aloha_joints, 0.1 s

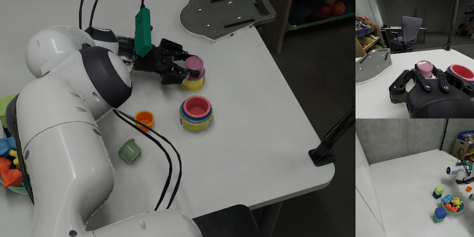R joints 4 86 -25 -57 -48 110 -46, 624 -352 70, -25 -92 -31, -96 27 0, 49. Camera -251 -8 1152, 55 -19 -81, -32 -95 0
[0.065, 1.500, -0.430, -0.988, -0.845, 1.919, -0.801, 0.56]

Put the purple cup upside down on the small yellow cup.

[0.065, 1.506, -0.427, -0.982, -0.851, 1.923, -0.801, 0.11]
